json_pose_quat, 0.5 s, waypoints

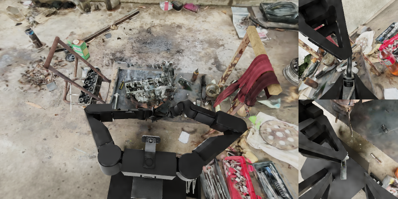R 354 -118 186, 2 42 -91, 56 -75 -34, 47. L 363 -79 159, 7 -99 -9, -74 0 -67, 16. Camera -180 -4 1205, 54 4 -84, 9 -100 1
{"right": {"position": [0.354, -0.118, 0.186], "rotation": [0.204, -0.934, -0.286, -0.072], "gripper": 0.047}, "left": {"position": [0.363, -0.079, 0.159], "rotation": [0.252, 0.322, -0.662, 0.628], "gripper": 0.016}}

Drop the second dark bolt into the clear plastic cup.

{"right": {"position": [0.352, -0.108, 0.175], "rotation": [0.200, -0.931, -0.295, -0.081], "gripper": 0.048}, "left": {"position": [0.364, -0.079, 0.160], "rotation": [0.250, 0.322, -0.662, 0.628], "gripper": 0.000}}
